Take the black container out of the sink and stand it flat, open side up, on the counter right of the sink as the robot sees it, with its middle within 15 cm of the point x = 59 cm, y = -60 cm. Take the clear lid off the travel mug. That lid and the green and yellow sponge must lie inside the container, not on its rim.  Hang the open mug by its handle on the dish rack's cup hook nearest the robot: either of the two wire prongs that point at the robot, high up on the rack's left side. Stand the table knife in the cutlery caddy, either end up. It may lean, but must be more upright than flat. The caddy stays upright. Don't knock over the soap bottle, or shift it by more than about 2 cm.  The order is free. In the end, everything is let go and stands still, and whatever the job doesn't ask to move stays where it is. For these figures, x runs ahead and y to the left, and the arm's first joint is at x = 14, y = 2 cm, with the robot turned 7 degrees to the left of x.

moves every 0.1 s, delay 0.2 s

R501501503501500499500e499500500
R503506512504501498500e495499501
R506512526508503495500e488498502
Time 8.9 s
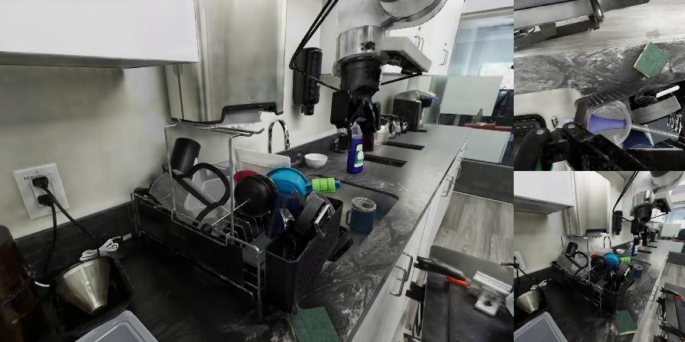C520 R552537362498595469425478437088e648440317

R509519544513505492500e480497503
R513525560517506489500e472496505
R516529573520507487500e464496509
R518530582523506486500e459496515
R518530589524505485500e456497521
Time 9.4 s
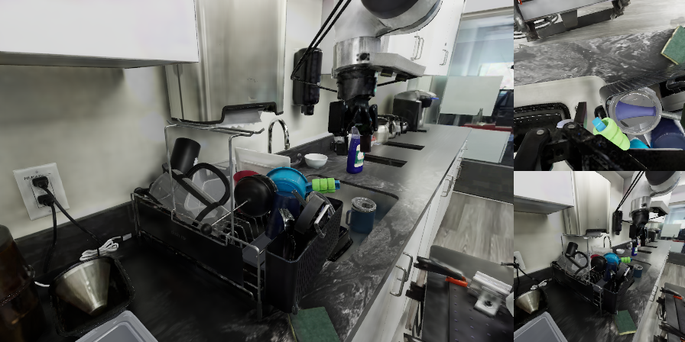C520 R555542373504598482423492437088e644439318

R517530592524504486500e455499529
R514531593524502487500e455501536
R510533591522500490500e458504543
R505535586520497492500e463507549
R499538579517495496500e469509554
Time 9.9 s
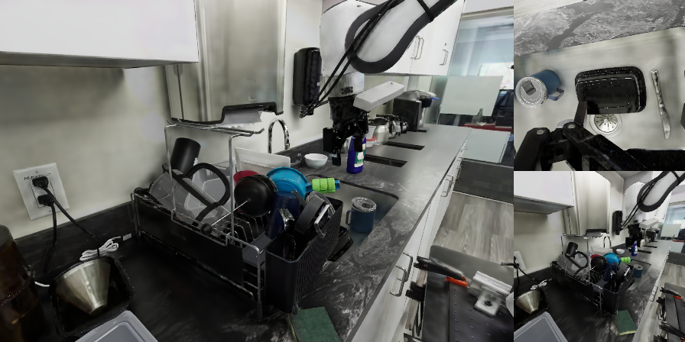C520 R564554405522597512422525443088e631438325

R493539571515493499500e476512557
R488540562512491502500e482514558
R485540554510490505500e491516558
R481538545507490508500e499518558
R477535537505490511500e507518556
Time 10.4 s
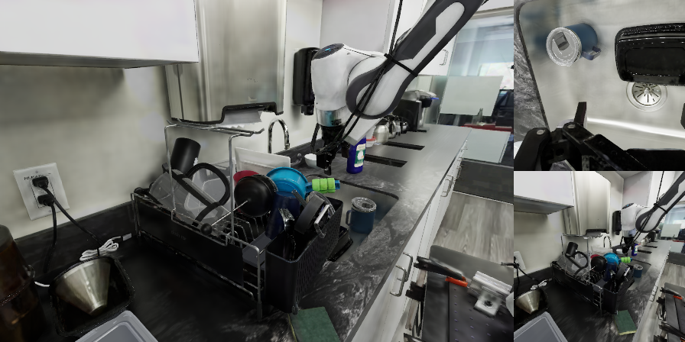C520 R565568430524591535429541442088e622441342

R475530529503491513500e511519551
R474525522502492514500e514518545
R475519517501493514500e516517539
R478513513500494513500e516515532
R482508510500496511500e514512525
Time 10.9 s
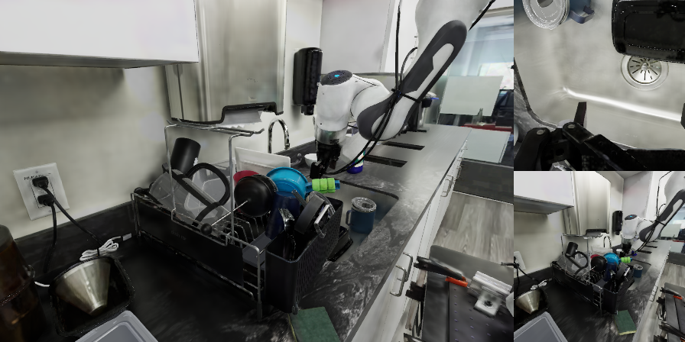C520 R559580441509590542433537435088e623447358

R486504508500498508500e511509518
R490501507500499505500e507506511
R493498505501500504500
R495497505
R497496505
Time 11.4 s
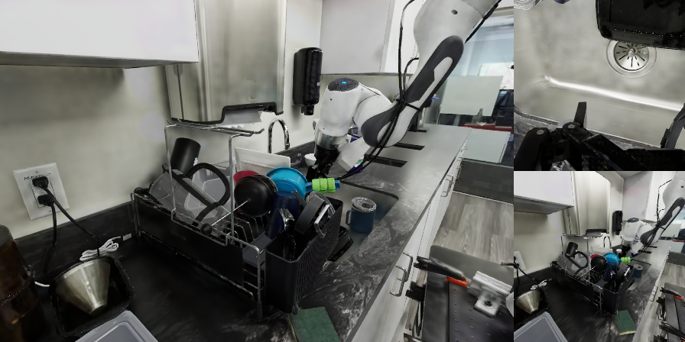C520 R554584443498591542434530432088e626450366

R498496505
R499497504
R499498503
hold
hold
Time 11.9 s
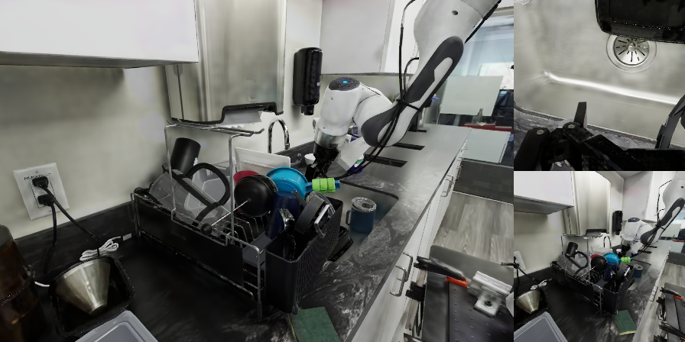C520 R553583444496590543433529432088e627450366

hold
hold
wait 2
R495513494494499499490
R490525488489498498490
R486536483484498497486
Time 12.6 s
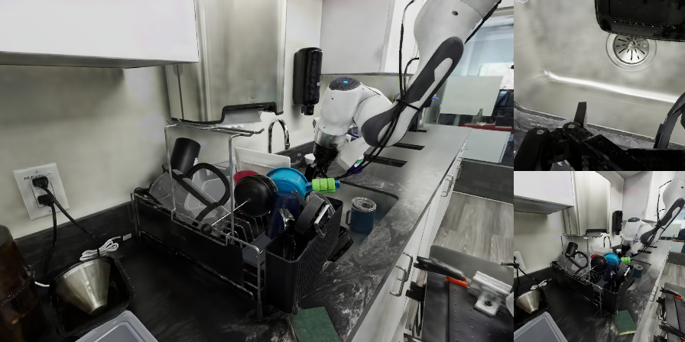C520 R553584444496590543432529432087e627451367

R484543482481497496495
R482545482479497496485
R481546481479496497490
R480547481479496497486
R480547480479496497495
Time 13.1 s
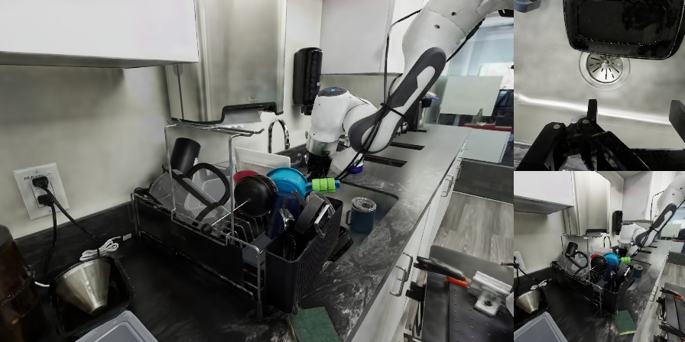C520 R548595438497596526433518428066e628458377

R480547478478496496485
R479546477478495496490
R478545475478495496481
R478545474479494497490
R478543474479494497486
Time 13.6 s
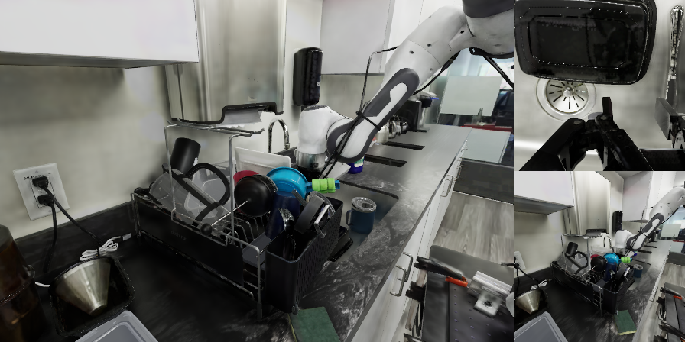C520 R542610431499600503435502424045e627472390

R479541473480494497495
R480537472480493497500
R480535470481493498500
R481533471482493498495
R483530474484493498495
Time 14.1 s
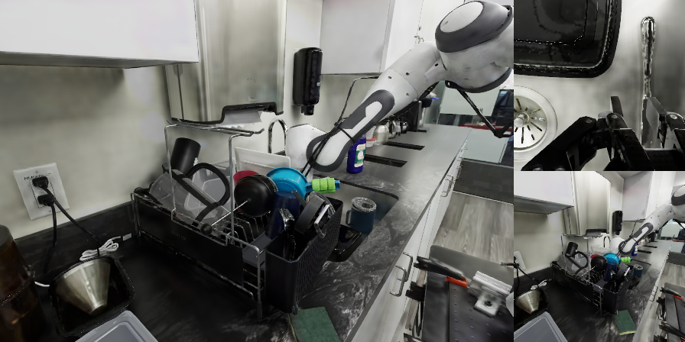C520 R536624424501598481438486423030e624489399

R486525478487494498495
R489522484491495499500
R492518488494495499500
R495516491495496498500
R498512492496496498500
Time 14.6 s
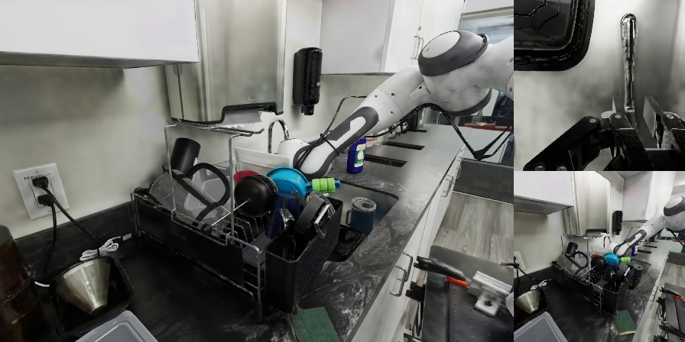C520 R531633418502595469440476423025e620501402

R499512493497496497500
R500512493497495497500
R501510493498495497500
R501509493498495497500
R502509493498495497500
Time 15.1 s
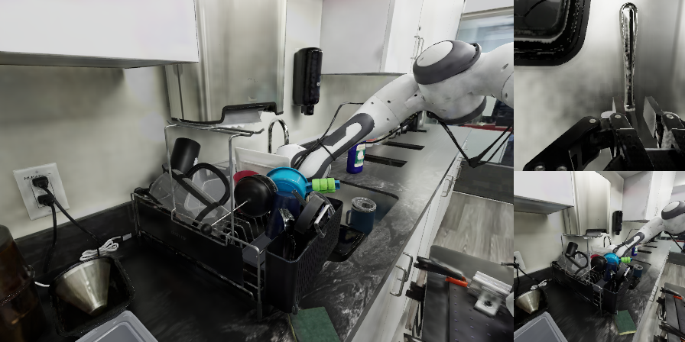C520 R529637418501594467440474424025e619506403

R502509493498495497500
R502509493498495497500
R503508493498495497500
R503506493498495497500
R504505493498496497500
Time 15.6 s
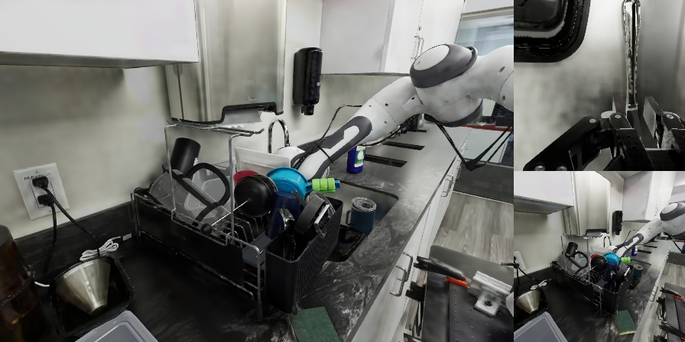C520 R528639418501594467441474424025e617507403

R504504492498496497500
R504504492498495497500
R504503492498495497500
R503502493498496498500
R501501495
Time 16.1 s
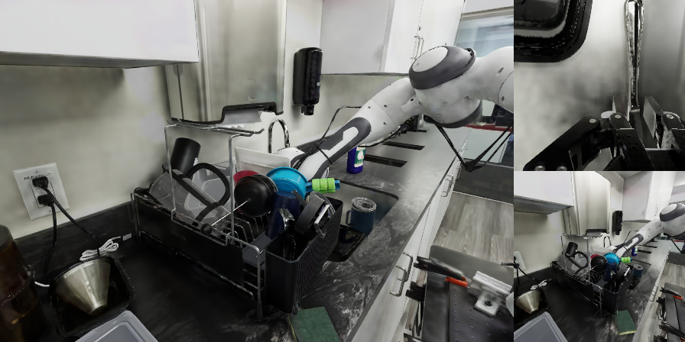C520 R528640418502594466441474423025e617508403

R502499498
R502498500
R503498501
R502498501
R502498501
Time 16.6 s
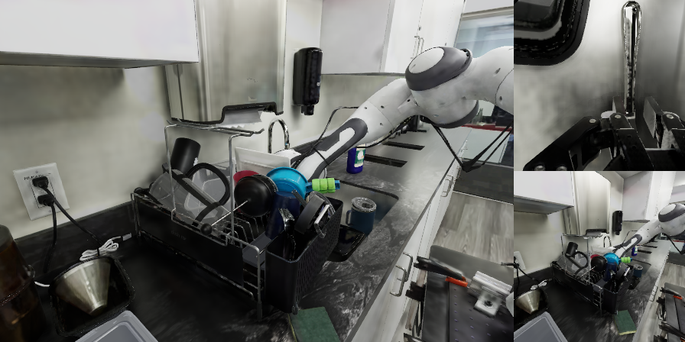C520 R528641416505593465443473422025e615508402

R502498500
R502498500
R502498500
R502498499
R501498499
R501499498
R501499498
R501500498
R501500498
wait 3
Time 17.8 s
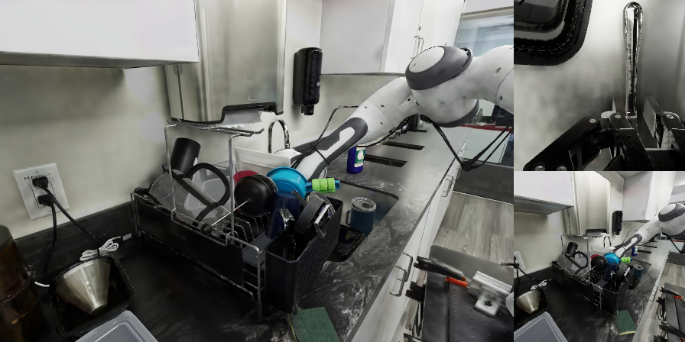C520 R529640417505594465443474422025e615508402

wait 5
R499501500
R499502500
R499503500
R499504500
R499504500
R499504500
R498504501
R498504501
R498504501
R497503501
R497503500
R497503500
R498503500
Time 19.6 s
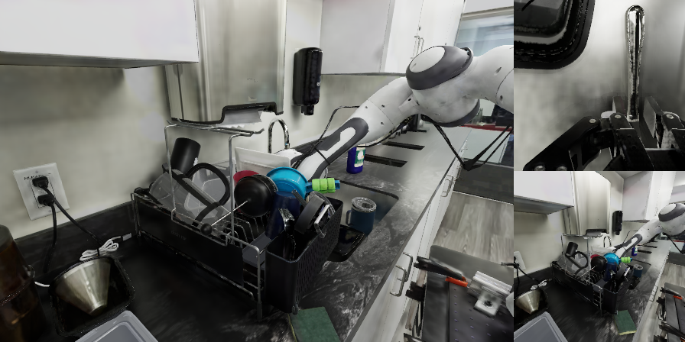C520 R529641417505594465443474422025e615508402

R498503500
R498502500
R498501501
R499501501
R499501501
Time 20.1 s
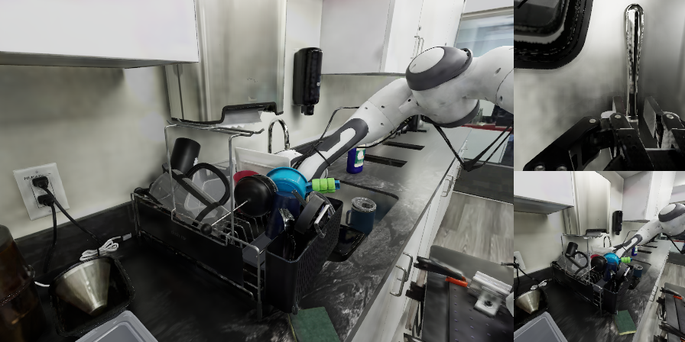C520 R529641416505593465443473422025e615508402

R499501501
R499501501
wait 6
R500502501
R500502501
R501503501
R501503500500500499475
R501503500500500499475
R501503499500500499478
R500502498500500500488
R500502498500500500489
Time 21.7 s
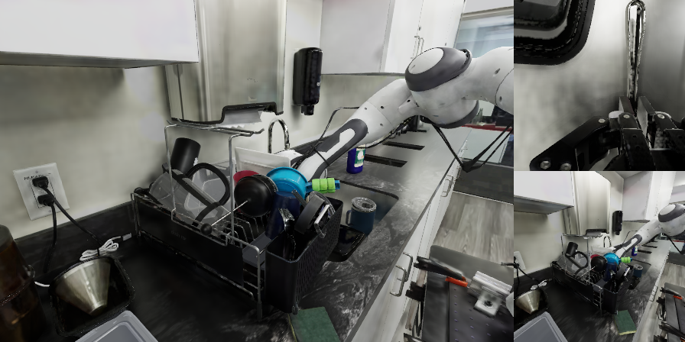C520 R529642417505594466443474422012e615508402

R500501498500500500489
R500501498
R500501498
R500501498
R500501498
R503492496
R505483495
R508471494
R512459493
R517446494
R524437495
R524446495
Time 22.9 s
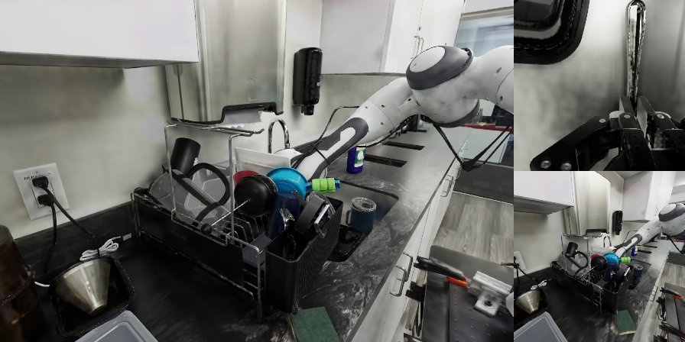C520 R528639416504594465444473422012e615507402

R522459494
R517472492
R513480490
R511482491
R510482492
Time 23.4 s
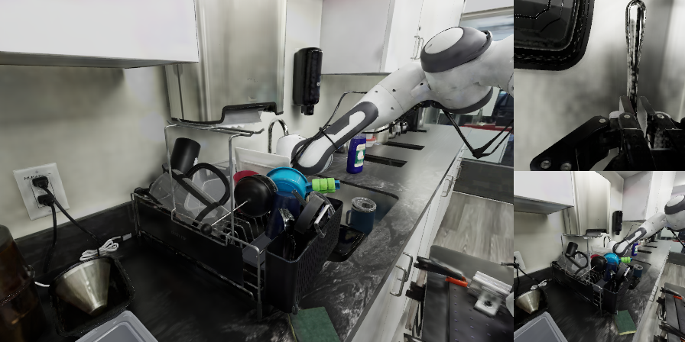C520 R531629417504594467444474421012e621499402

R509483495
R508486498
R505491499
R502496499
hold
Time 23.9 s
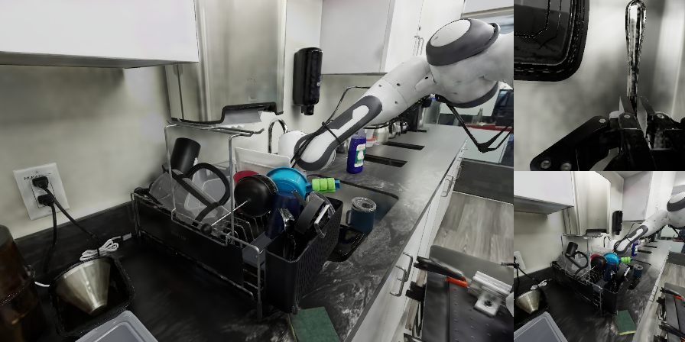C520 R534625415504594465443474422012e622495401

R497503500
R497503501
R497503502
R497503502
R497503502
R497503502
R497503502
R497503502
R503490501501500501490
R509476500502499502490
R515463499503498503490
R523453498504497504490
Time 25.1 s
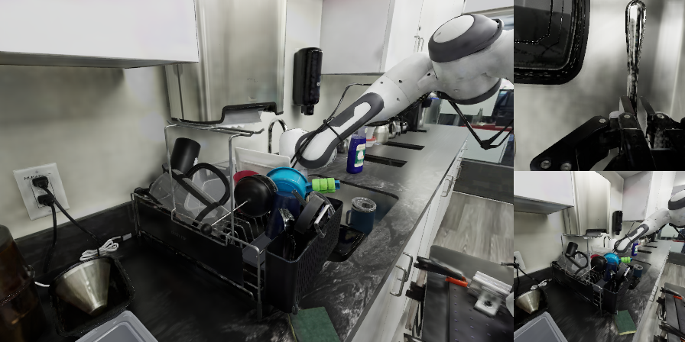C520 R534623415505594466443474422012e624493400

R530448497506496503490
R534447495506494503490
R535448493507494503490
R534450492507494503490
R532451492507494502490
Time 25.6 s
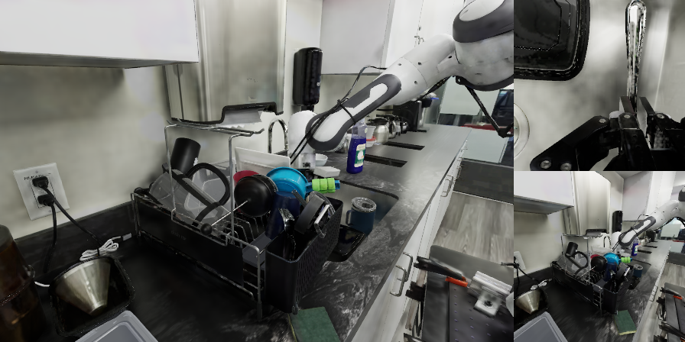C520 R538608416500595468445474421012e633484397

R531451492508494501490
R527450492510494500490
R525450491512495498490
R521450491514496495490
R519451491516496493490
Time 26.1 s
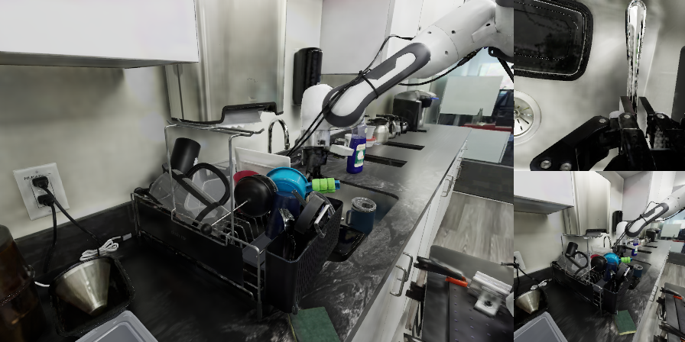C520 R545591415497597474448476418012e642470388

R515452491518497490490
R513453491520499488490
R510454491522501485490
R508455491523502483490
R505456493525503481490
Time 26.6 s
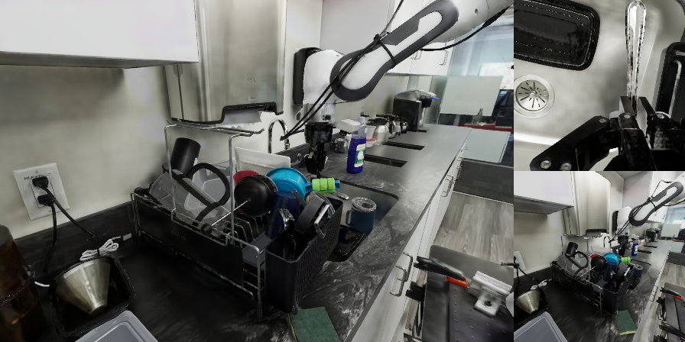C520 R545572412501599490451491414012e642455372

R502457494526503480490
R500458494526504481490
R497456496526504483490
R494456495525503487490
R493456494525502491490
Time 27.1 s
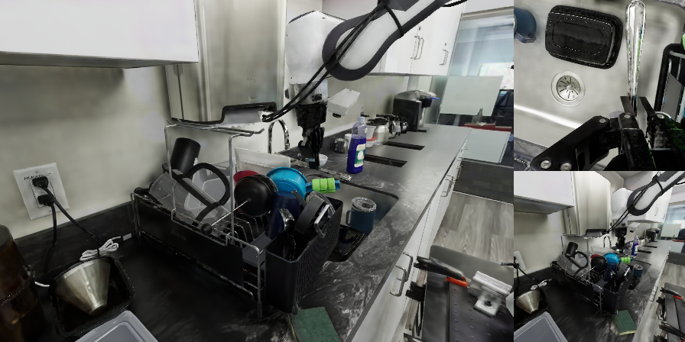C520 R542556405518597514450522416012e632444354

R492458490523501496490
R490459486521500500490
R489462481518499505490
R489465476516498509490
R490469471514496513490
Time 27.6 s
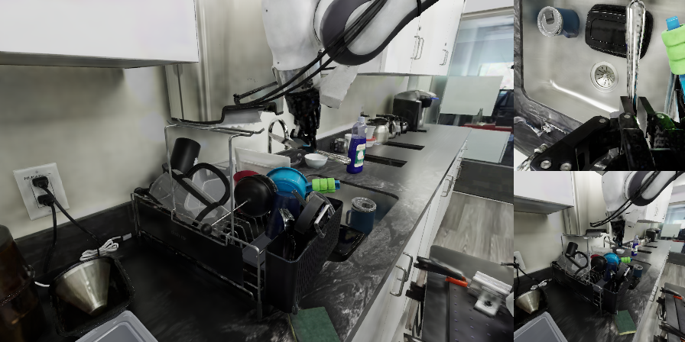C520 R537541398527588540451548427012e629441345

R492473467512495515490
R493477464511493518490
R494479463510492520490
R495481461508491522490
R496483460507490524490
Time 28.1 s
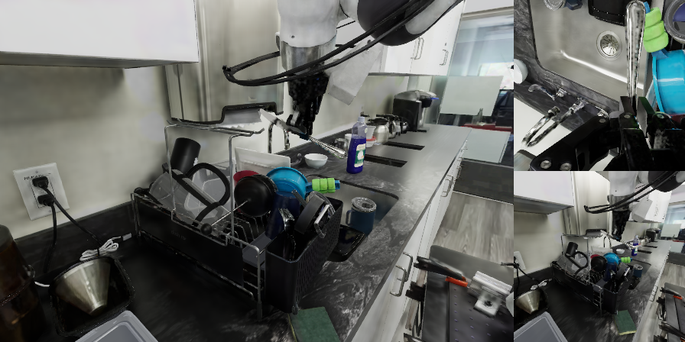C520 R531531385511582556447553433012e639442349

R495485459506489525490
R494487458506489526490
R493488457506488527490
R492489456506488527490
R491490455506487527490
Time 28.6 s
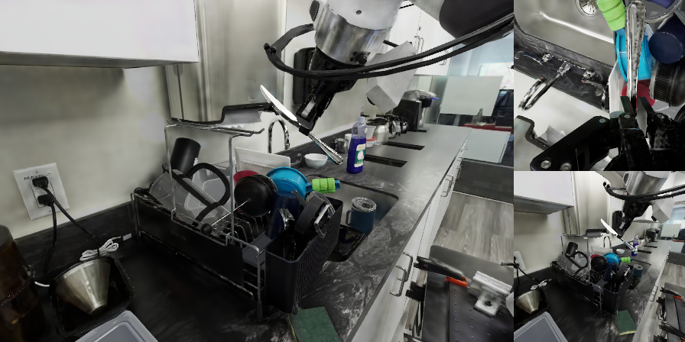C520 R527525368483576563441544432012e652447356

R490491455505487526490
R487495456505486525490e515514516
R485497456505486525490e506511516
R482504456503485523490
R479510455502484521490
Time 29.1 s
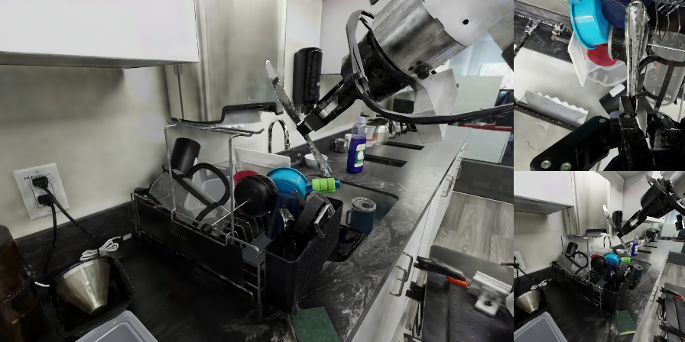C520 R523522352452561563440530426012e659451360

R476520461500485517490
R473527467500485514490
R473535473500487510490e463484487
R473540477500488508490e456480481
R479544483500491505490
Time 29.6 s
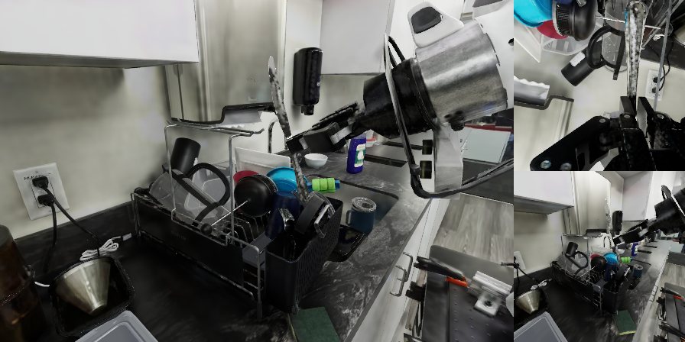C520 R516526338429545554448517416012e655451362

R485546488501494502490
R491545493501497501490
R493543495
R494542496
R495541497502497500490
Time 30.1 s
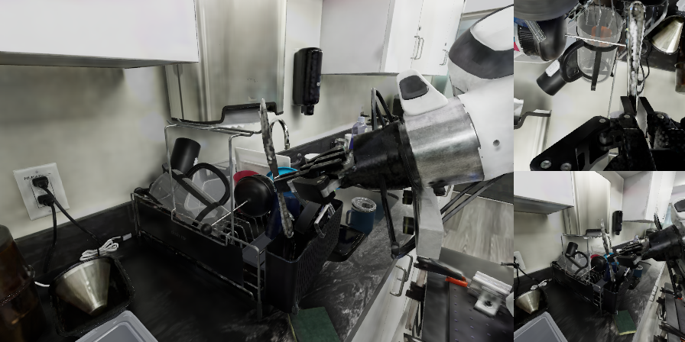C520 R511541334423541548453513413012e643446357

R495530497502497500490
R495528498502497500490
R495526497
R494525498
R494519497
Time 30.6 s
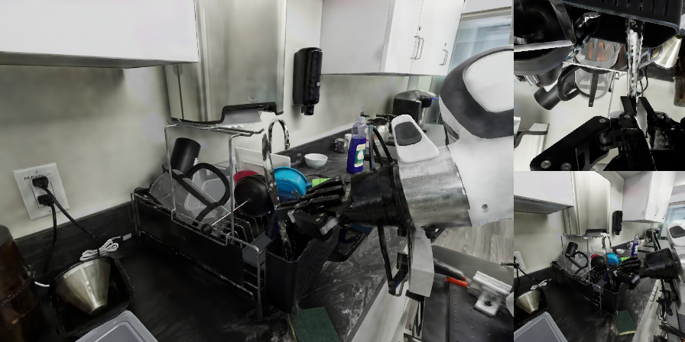C520 R512552334422541548453514413012e633442348

R493517497
R492515497
R492514497
R493514498
R493514499
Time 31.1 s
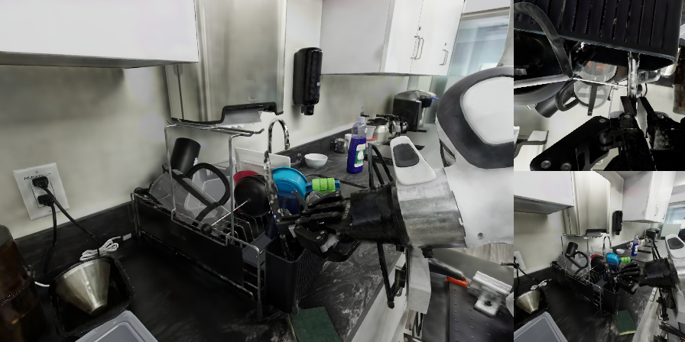C520 R512558334422540548453514413012e628440341

R494515500
R494514500
R494512500
R493509500
R493506499
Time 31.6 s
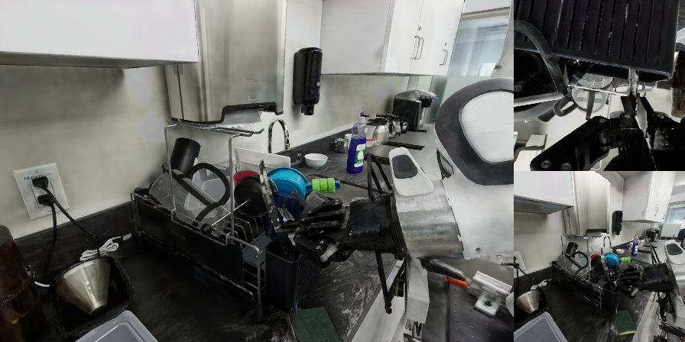C520 R512561333422540548454513412012e625440337

R493504499
R494504498
R494504498
R495503498
R496502499
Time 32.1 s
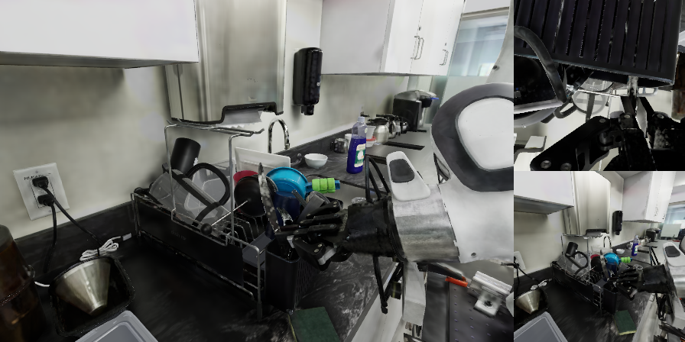C520 R512563334422540547454514412012e623440334

R498501499
hold
hold
hold
hold
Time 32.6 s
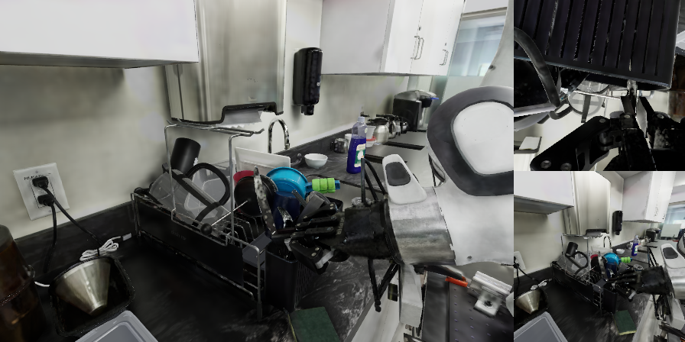C520 R511563333421540546456515412012e622440332

hold
R500499500500501500514
R500499500500501500510
R501500500500501499510
hold
R503501500
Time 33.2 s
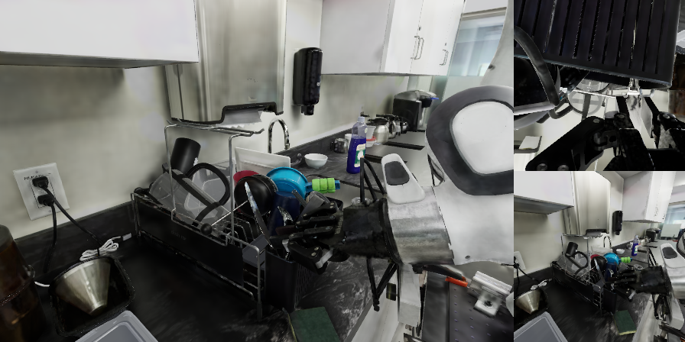C520 R510563333421540547455515412021e621440332

R503501500
R503501500
R502501499
hold
hold
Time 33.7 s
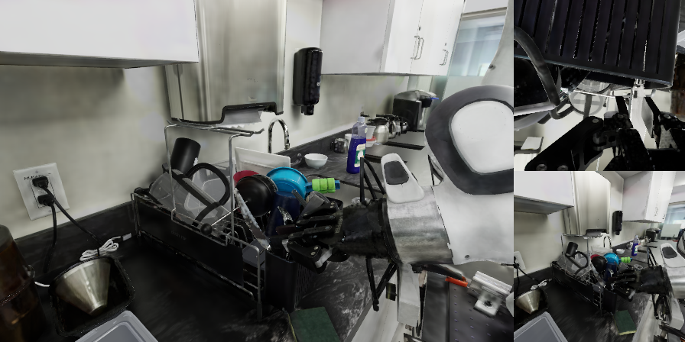C520 R510563333422540547454514412021e621440332

hold
hold
hold
hold
hold
